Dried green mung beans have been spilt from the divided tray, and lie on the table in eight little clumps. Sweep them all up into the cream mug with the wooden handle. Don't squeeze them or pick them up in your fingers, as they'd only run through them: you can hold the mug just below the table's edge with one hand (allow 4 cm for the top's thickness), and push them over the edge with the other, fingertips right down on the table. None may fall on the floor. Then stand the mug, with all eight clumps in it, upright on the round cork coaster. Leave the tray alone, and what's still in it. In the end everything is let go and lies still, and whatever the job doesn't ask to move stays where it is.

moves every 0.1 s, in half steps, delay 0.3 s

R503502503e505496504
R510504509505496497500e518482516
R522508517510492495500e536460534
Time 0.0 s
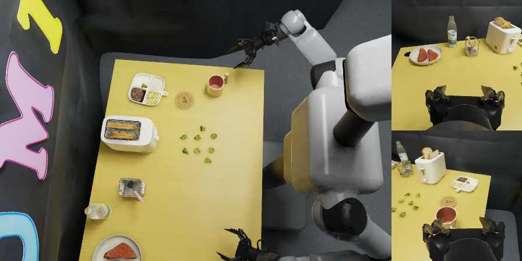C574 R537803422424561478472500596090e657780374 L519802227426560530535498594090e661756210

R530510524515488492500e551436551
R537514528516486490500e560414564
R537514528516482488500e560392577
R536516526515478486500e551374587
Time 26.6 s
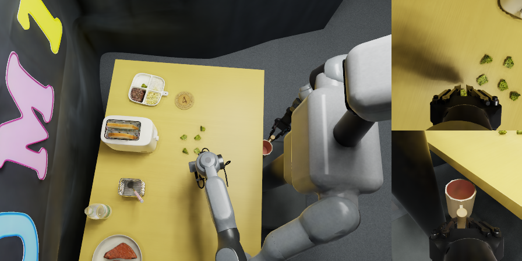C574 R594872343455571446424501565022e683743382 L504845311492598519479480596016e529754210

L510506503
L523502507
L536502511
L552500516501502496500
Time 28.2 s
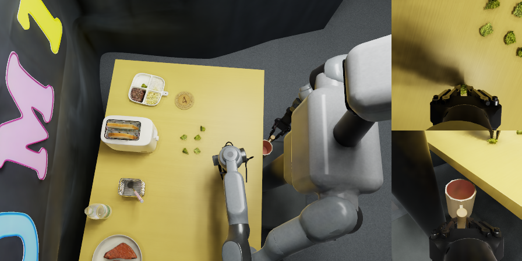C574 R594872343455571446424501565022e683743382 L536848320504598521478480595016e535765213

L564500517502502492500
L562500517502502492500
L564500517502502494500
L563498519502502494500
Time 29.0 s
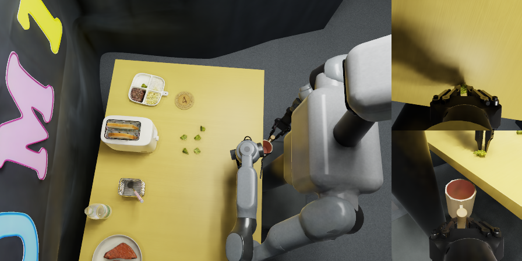C574 R594872343455571446424501565022e683743382 L561848327514596524478479595016e539771218

L561498519502502494500
L556500515502502494500
L550498515502502494500
L525496508
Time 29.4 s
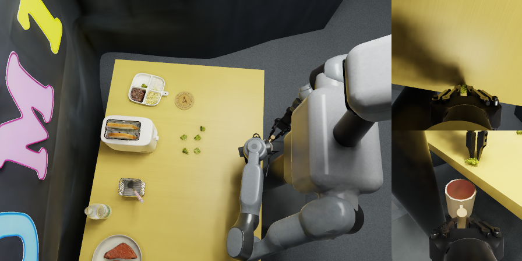C574 R594872343455571446424501565022e683743382 L573849330520595525478480595016e540774222

L509488505
L475478507501502504500
L446468513502504507500
L448472513504504507500
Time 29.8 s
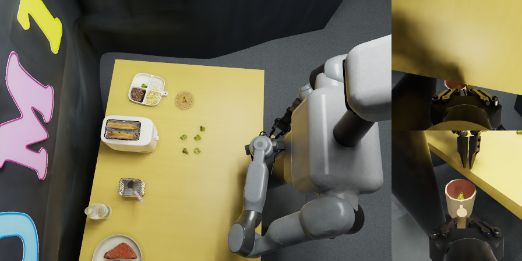C574 R594872343455571446424501565022e683743382 L580848332523594525478480596016e541776224

L445488515505508512500
L438496517504512516500e466472515
L425500521505512518500e463470518
L425502521505514518500
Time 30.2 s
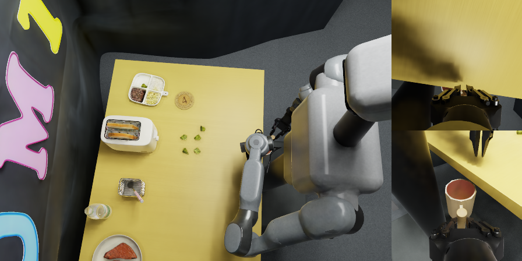C574 R594872343455571446424501565022e683743382 L572843334520595525482478596016e538773225

L425504519502514520500
L424500523504514520500
L425500521505514518500
L425502519505512518500
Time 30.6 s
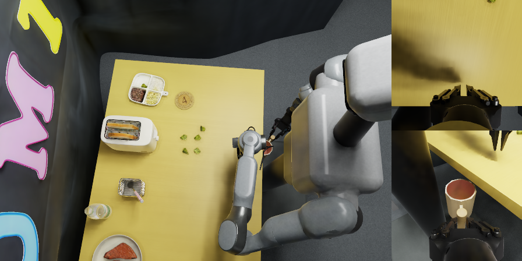C574 R594872343455571446424501565022e683743382 L559843338511596527495473596016e532768228

L425502521504512520500
L427502520504514520500
L425500521505514518500e493494508
L425502519503514518500e498498506
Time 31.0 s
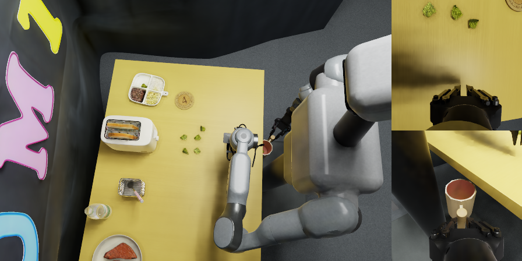C574 R594872343455571446424501565022e683743382 L544843342501595530509470595016e527763230

L428500522505512518500
L435500520506510516500
L443500514502508513500
L457502512501508511500
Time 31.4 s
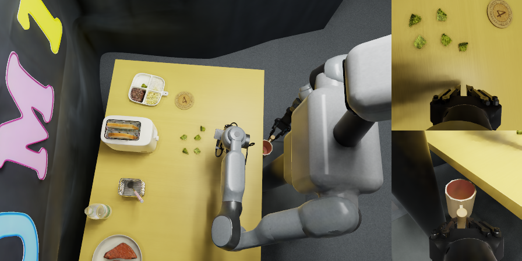C574 R594872343455571446424501565022e683743382 L530843346492594533523469592016e525761232

L475500507502506507500e502504501
L467486507e501502502
L452472513
L459476513
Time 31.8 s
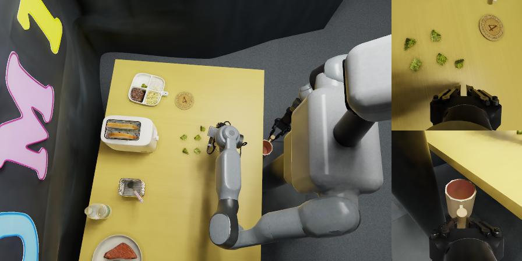C574 R594872343455571446424501565022e683743382 L520842349486592536532470590016e524759233

L482490505
hold
hold
L472510508
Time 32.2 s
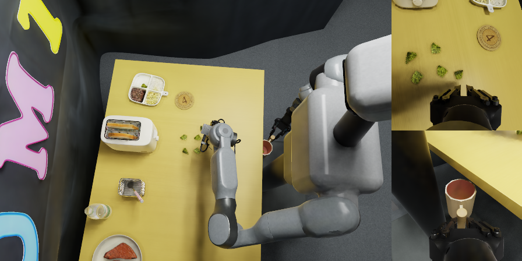C574 R594872343455571446424501565022e683743382 L513838351485592537532469590016e523758234

L445520517
L451514510
L452514508
L449518516
L455524509e504512520
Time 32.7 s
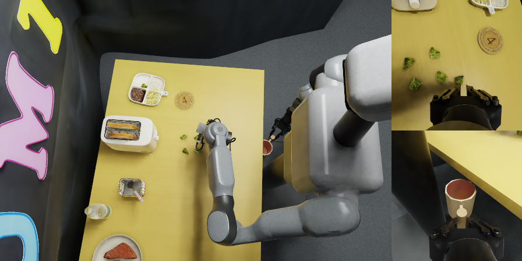C574 R594872343455571446424501565022e683743382 L508841353486592536533470589016e522758236

L479526502e510518509
L500526500
L501522502
L504514499
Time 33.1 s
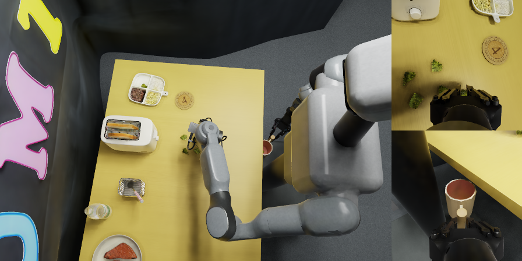C574 R594872343455571446424501565022e683743382 L500845354485592536533470590016e522758240

L511506497
L523500494
L534500491
L552502488497502495500
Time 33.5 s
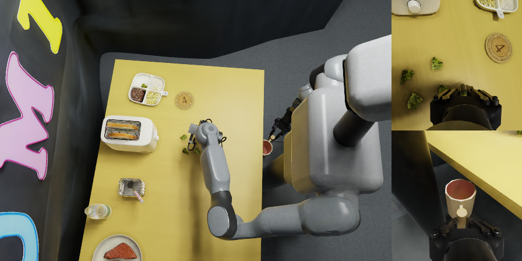C574 R594872343455571446424501565022e683743382 L501848354486592536532470590016e523760240

L563500486497502491500
L565500484495504490500
L568500483495504490500
L568500483495504488500e519522487
